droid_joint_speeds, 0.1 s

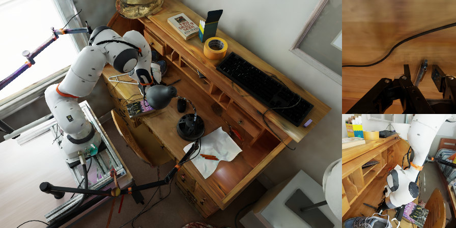R joints 2 44 11 -116 -135 154 136, 592 129 189, 61 -10 -79, 0 99 -12, 38. Camera 85 -674 1446, 28 42 -86, 83 -56 0

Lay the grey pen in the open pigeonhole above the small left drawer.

[0.01, 0.01, 0.00, 0.01, 0.01, 0.01, -0.01, 0.58]
